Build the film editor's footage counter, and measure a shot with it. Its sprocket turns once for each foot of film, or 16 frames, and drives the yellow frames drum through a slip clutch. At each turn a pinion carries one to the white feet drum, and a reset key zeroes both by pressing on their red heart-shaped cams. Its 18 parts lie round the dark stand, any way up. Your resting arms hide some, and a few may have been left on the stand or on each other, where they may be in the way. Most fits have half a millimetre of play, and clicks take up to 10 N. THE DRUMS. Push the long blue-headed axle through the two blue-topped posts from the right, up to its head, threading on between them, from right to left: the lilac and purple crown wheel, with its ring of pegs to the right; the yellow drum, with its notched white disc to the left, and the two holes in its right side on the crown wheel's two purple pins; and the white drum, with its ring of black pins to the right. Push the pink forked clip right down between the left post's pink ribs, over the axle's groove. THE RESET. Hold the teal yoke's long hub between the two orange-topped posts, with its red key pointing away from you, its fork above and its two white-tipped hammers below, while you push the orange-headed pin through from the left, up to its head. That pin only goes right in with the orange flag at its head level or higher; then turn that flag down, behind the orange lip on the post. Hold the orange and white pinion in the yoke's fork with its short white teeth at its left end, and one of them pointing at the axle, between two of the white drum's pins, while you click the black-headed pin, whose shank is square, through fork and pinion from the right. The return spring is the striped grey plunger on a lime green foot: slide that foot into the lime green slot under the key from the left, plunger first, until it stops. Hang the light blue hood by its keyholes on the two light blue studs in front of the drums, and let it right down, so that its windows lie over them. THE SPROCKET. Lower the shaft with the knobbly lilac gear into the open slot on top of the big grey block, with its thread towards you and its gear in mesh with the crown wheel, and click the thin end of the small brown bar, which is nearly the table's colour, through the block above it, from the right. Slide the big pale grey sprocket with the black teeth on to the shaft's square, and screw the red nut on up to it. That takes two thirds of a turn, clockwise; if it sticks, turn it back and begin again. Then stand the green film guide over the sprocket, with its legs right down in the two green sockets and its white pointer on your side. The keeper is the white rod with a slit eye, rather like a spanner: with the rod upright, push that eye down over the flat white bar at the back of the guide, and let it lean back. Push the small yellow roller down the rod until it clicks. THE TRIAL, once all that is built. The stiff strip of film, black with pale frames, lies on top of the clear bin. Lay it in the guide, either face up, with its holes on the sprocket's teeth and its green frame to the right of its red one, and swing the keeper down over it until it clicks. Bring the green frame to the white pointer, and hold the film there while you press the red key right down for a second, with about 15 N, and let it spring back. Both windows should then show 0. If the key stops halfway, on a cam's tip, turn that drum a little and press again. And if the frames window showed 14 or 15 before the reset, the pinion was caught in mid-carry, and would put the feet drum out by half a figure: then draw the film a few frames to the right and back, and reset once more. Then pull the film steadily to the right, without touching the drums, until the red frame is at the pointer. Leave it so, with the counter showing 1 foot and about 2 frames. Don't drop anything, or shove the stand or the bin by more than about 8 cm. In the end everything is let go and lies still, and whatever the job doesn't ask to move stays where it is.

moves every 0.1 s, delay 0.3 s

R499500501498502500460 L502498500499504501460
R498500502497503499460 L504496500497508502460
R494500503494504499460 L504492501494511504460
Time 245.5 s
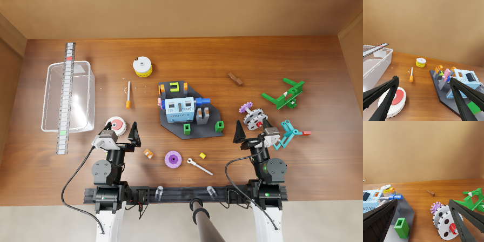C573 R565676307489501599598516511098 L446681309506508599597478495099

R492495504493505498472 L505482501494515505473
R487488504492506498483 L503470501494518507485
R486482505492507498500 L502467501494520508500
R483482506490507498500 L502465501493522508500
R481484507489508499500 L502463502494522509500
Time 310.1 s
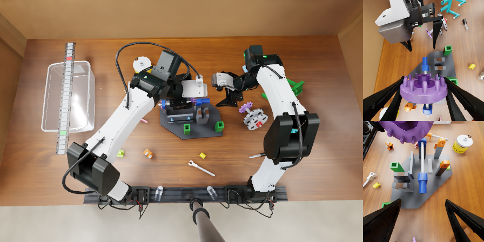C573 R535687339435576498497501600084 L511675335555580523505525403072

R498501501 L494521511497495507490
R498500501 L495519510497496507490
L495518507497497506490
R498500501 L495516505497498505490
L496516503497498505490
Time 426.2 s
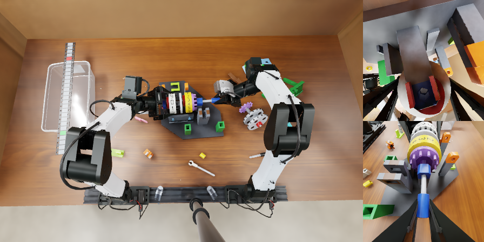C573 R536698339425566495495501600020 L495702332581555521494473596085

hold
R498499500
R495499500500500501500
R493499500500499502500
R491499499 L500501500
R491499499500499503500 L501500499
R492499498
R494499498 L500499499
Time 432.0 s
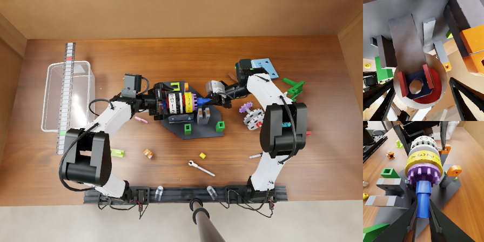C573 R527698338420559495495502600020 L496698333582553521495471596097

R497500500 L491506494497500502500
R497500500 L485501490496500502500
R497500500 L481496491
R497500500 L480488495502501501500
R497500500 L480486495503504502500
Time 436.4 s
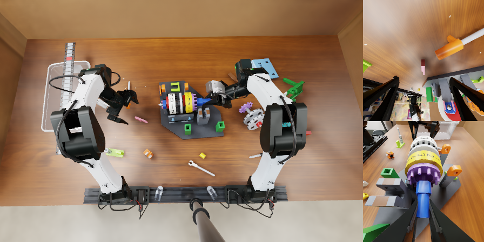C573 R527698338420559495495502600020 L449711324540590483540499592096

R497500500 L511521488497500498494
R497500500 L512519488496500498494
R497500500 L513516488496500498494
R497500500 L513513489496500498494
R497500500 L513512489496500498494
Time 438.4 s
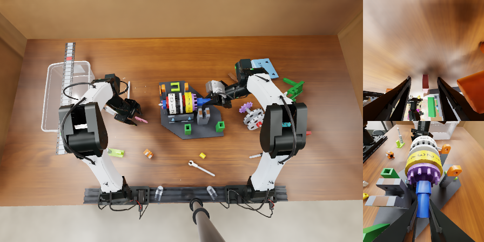C573 R527698338420559495495502600020 L454724321541589482540500592050

R497500500 L500499501501500500494
R497500500 L500499500500500500494
R497500500 L500499500500500500494
R497500500 L499499501500500500494
R497500500
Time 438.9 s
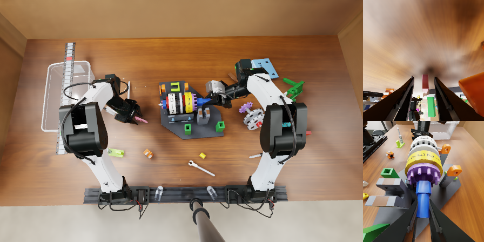C573 R527698338420559495495502600020 L454724321541589482540500592039

R497500500
R497500500 L499499502
R497500500 L499499502
R497500500 L500499502501500500467
R497500500 L500499502501500500467
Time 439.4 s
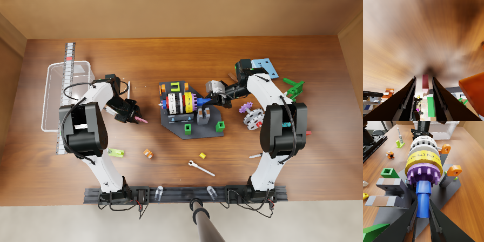C573 R527698338420559495495502600020 L454724321541589482540500592032

R497500500 L499499501501500500490
R497500500 L500499501501500500491
R497500500 L500499501501500500491
R497500500
R497500500
R497500500
R497500500
R497500500
R497500500
R497500500
R497500500
R497500500
R497500500
R497500500
R497500500
R497500500
R497500500
R497500500
R497500500
R497500500
R497500500
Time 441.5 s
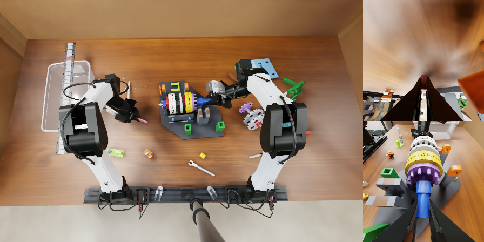C573 R527698338420559495495502600020 L454724321541589482540500592009

R497500500
R497500500
R497500500 L499489499499500501491
R497500500 L499477497
R497500500 L500470503504503504491
R497500500 L501468513511505507491
R497500500 L504473518516508512491
R497500500 L506477516518510514491
R497500500 L506481513518510516491
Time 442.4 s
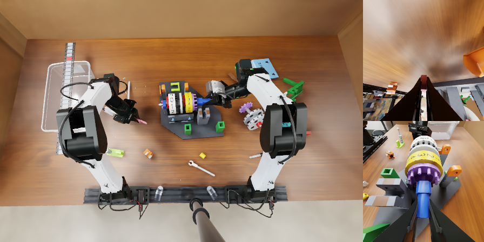C573 R527698338420559495495502600020 L455717320541590483541498591009

R497500500 L505485504515510517491
R497500500 L504488502514509517491
R497500500 L504489502515509518491
R497500500 L503488503515509518491
R497500500 L503487503515509518491
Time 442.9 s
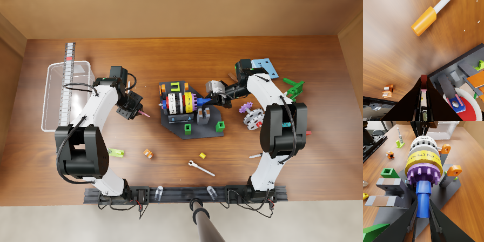C573 R527698338420559495495502600020 L459709325527596502555483582009

R497500500 L502487505516509518491
R497500500 L502487505516509519491
R497500500 L502486505516510519491
R497500500 L502486505516510519491
R497500500 L502485506516509520491
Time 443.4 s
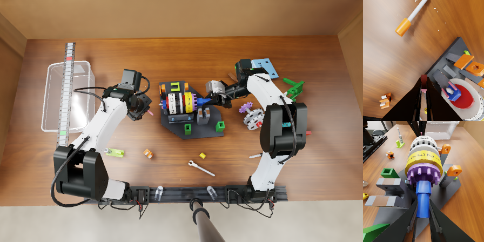C573 R527698338420559495495502600020 L464702327511596526570474567009

R497500500 L502485505517509520491
R497500500 L502484506517509520491
R497500500 L501484505517509520491
R497500500 L501483506517509521491
R497500500 L501484506517509521491
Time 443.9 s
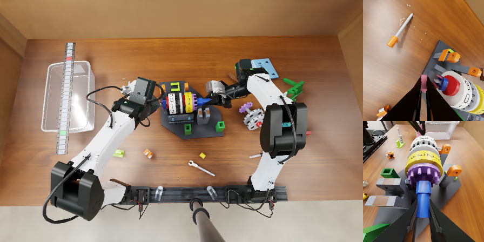C573 R527698338420559495495502600020 L469697329501589546582473550009

R497500500 L502483506517509521491
R497500500 L502483505517508521491
R497500500 L502483505517508521491
R497500500 L502483504517508522491
R497500500 L502484503517508522491
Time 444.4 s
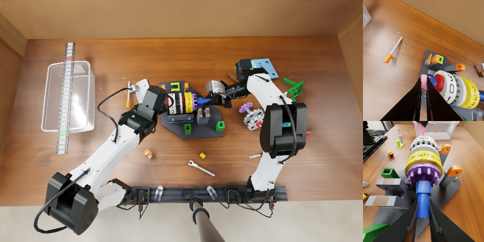C573 R527698338420559495495502600020 L473689333496573568592477531009

R497500500 L503484503516508521491
R497500500 L501492501513506520491
R497500500 L501499500510505518491
R497500500 L497508499505502514491
R497500500 L495512499501500511491
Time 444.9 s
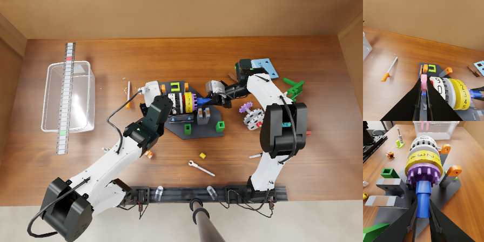C573 R527698338420559495495502600020 L478680336496549587599488511009

R497500500 L495512499499499508491
R497500500 L496512500499498506491
R497500500 L497513500499498505491
R497500500 L497515500498498505491
R497500500 L497516500498498505491
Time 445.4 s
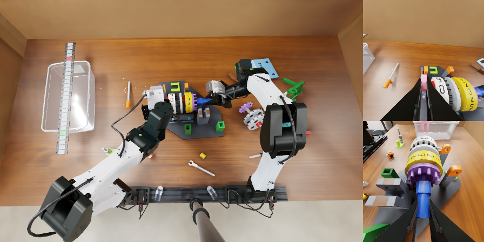C573 R527698338420559495495502600020 L478682336495545589600496507009

R497500500 L498514501498498505491
R497500500 L498512501498498505491
R497500500 L498510501498498505491
R497500500 L498509501498498505491
R497500500 L498509501498498505491
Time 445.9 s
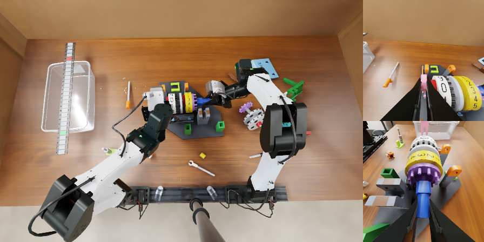C573 R527698338420559495495502600020 L477684335495545589600496508009

R497500500 L499507501499499504491
R497500500 L499503501
R497500500
R497500500
R497500500
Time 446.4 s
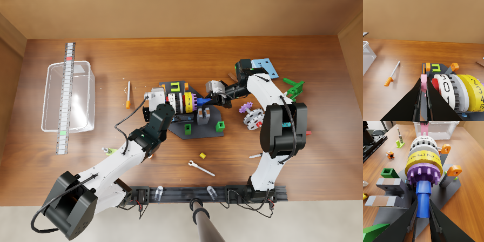C573 R527698338420559495495502600020 L477686335492546588600500509009

R497500500
R497500500
R497500500
R497500500 L501503500
R497500500 L502505500499500499491
R497500500 L501509499
R497500500 L501509499498499499491
R497500500 L502508499
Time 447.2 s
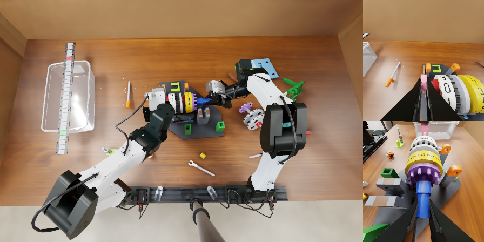C573 R527698338420559495495502600020 L477687336492546589600501509009

R497500500 L503506500
R497500500 L502503500
R497500500
R497500500 L500500500
R497500500 L500502501
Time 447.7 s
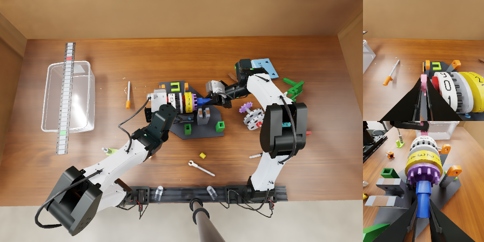C573 R527698338420559495495502600020 L478690335492548587600502508009

R497500500 L500503501
R497500500 L500505500
R497500500 L500506500
R497500500 L500506500
R497500500 L499507499
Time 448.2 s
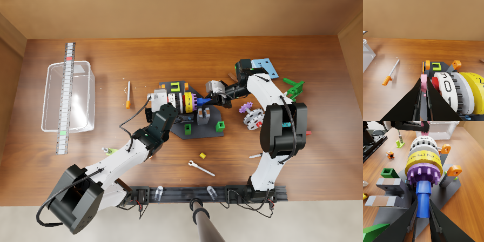C573 R527698338420559495495502600020 L478690336491547588600502509009

R497500500 L499508499
R497500500 L499508499
R497500500 L499508500
R497500500 L499508500
R497500500 L499508500
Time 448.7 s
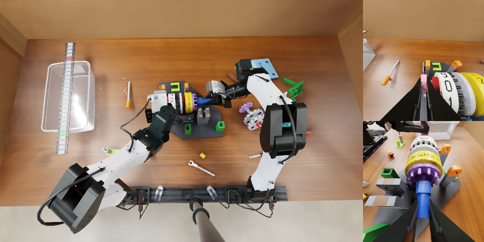C573 R527698338420559495495502600020 L478691336491546588599501510009

R497500500 L499508500
R497500500 L499508500
R497500500 L500508499
R497500500 L500508499
R497500500 L500508499
R497500500 L501507499
R497500500 L501506500
R497500500 L501505500
R497500500 L501505500
R497500500 L501505500
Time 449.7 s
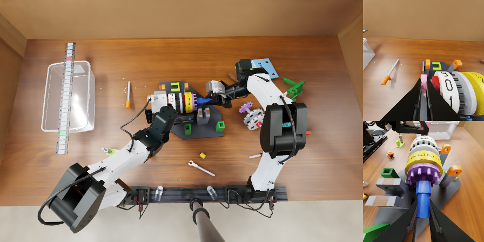C573 R527698338420559495495502600020 L478692335491546588600501510009

R497500500 L501505500
R497500500 L501505500
R497500500 L501504500
R497500500 L501504500
R497500500 L501504500
R497500500 L501504500
R497500500 L501504500
R497500500 L501506500
R497500500 L501507500
R497500500 L501509500
R497500500 L501510500
R497500500 L500512500
R497500500 L500514500497501501491
R497500500 L500516499496501501491
R497500500 L500518498495502502491
R497500500 L500518497494502502491
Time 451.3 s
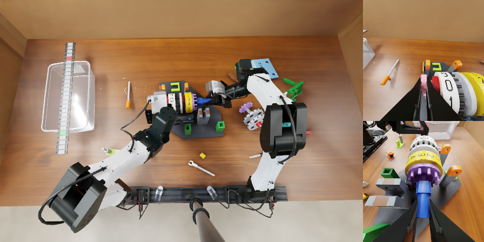C573 R527698338420559495495502600020 L478692336491544589599500511009

R497500500 L500518497494502502491
R497500500 L500517498494502502491
R497500500 L500517498494502502491
R497500500 L500517498494502502491
R497500500 L500517498494502502491
R497500500 L500517498494502502491
R497500500 L500517498494502502491
R497500500 L500517498495502502491
R497500500 L500507497497502500491
R497500500 L500503497
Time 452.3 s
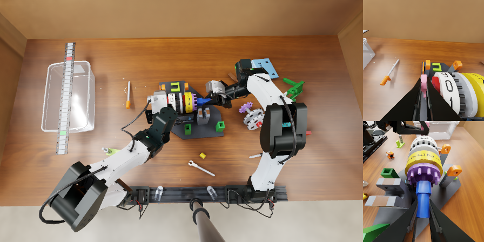C573 R527698338420559495495502600020 L478693336490545589599500511009

R497500500 L500502497
R497500500 L500502497
R497500500 L500502498
R497500500 L500501498
R497500500 L500501498
R498500500
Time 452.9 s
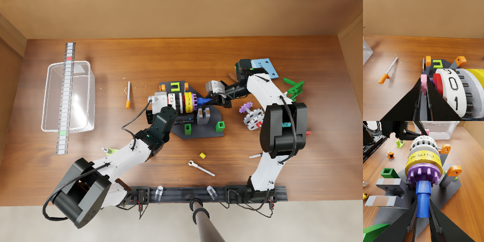C573 R527698338420559495495502600020 L478696336491548587600501510009

R497500500 L498501499
R497500500
R497500500
R497500500
R497500500
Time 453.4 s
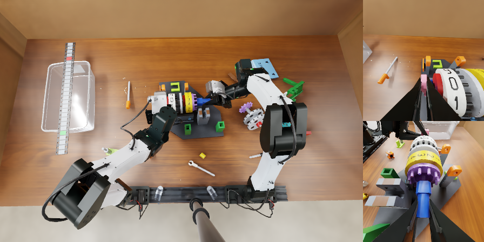C573 R527698338420559495495502600020 L478696336492548587600500509009

R497500500
R497500500
R497500500501499498514 L499501499500499501514
R497500500501499498514 L499501499500499501514
R502502502502500496509 L499500500500499501510
R500500500500500500500 L500500500500500500500
L500500500
hold
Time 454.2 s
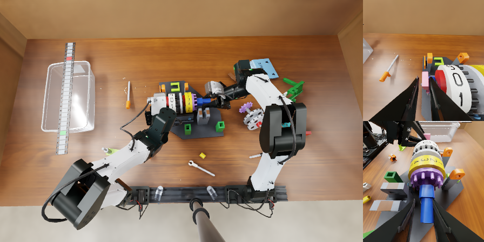C573 R525697336418557493494504600033 L477697335491550586600502509022

hold
R506496502 L500497493499499501516
R511493503499499499500 L500494486499499501516
R519488506499500499500 L503489480499500500508
R527487509499502498500 L505487479
R537498515498508492500 L500477488501500497500
R546505524498513486500 L494468496502499496500
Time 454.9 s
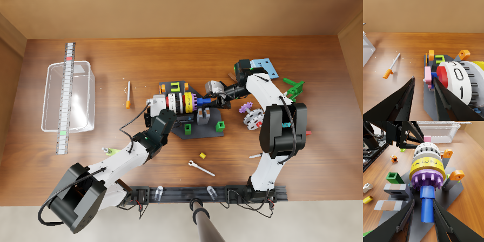C573 R525695336417556491493505600035 L476698331490553584599505509037

R552510528496519481500 L483464504499499494500
R555511529494523478500 L477459511497500492500
R556511527493525477500 L473456520498500491500
R557510525492525477500 L474457524499502491500
R550511520493521479500 L484465521501504493500
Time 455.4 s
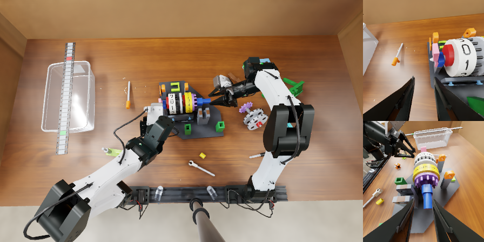C573 R533690337416554495504516599035 L468699321488566574599510507038

R549513519494520480500 L485476520502505494500
R550512520494521480500 L481485521502504495500
R551510519495521480500 L478487521502503496500
R552510518495522480500 L479496521502503498500
R553510517495522481500 L479504521501503499500
